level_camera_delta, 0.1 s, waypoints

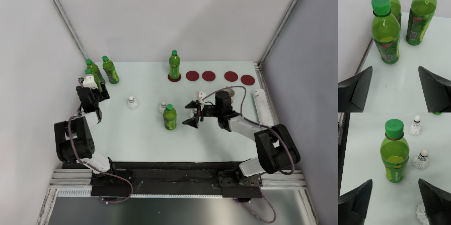R 62 789 454, -96 21 17, 17 0 98, 86. L -416 798 615, -23 25 94, 97 2 24, 85. Camera 939, -2 86 51, 100 2 0

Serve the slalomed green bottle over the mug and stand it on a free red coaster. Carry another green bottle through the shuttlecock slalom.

R500502500500502499500 L486491514504497500500
